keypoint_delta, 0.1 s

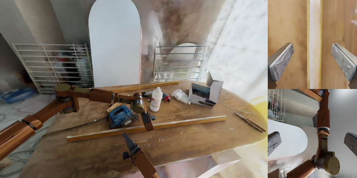R -39 401 217, -61 -47 64, 12 -85 -51, 83. L 112 566 379, 32 95 6, 15 1 -99, 50. Base. Camera 614, 0 57 82, 100 -1 0

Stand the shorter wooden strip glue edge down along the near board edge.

R500500500500504502501496498 L499517501500499507503500488
